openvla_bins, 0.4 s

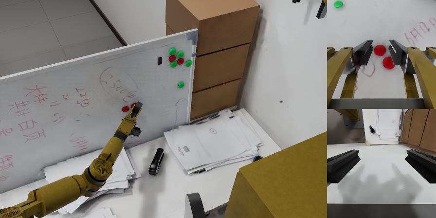R 439 -299 946, 1 70 72, -41 -65 64, 91. L -104 3 1186, 18 -44 88, -47 75 47, 35. Camera 1084, 0 -70 -71

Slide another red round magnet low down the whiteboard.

128 128 128 128 128 128 254 140 131 117 129 129 128 100
